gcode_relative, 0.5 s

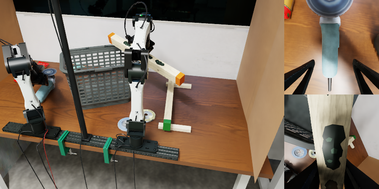R 355 -214 317, 41 10 -91, 78 -55 29, 38. L 300 402 105, 46 3 -88, 10 -99 2, 85. Camera -777 -413 853, 81 14 -56, 18 -98 1

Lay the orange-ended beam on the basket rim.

T1 G91 G1 X-31.5 Y128.4 Z21.1 A-6.6 B-2.1 C28.1 S0.0
T2 G91 G1 X0.0 Y0.0 Z0.0 A0.0 B0.0 C0.0 S85.5
